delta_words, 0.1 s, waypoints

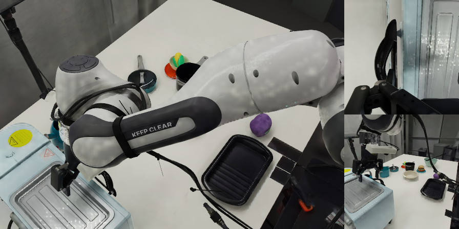R -218 730 375, -15 97 -18, -63 -24 -74, 88. Camera 947, 0 78 63, 100 0 0

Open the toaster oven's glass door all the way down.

R left 1 down 12 near 2 tipaway 0
